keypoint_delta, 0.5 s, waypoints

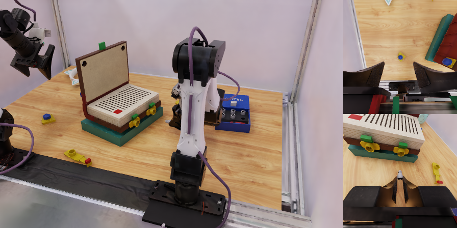R 3 572 897, -77 26 58, 55 -20 81, 16. L -484 438 1008, 18 82 55, 95 0 -31, 89. Camera 623, 0 52 86, 100 0 0

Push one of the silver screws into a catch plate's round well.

R481497513500464514483469488 L500500500501499501500501499
